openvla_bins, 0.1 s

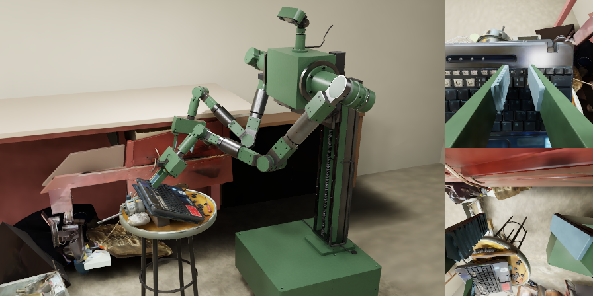R -192 1 2278, -26 94 23, 89 14 43, 86. L -277 144 1913, -65 76 2, -38 -34 86, 26. Camera 909, 0 -94 -34

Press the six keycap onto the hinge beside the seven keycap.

128 128 128 128 128 128 255 136 122 129 130 128 122 72
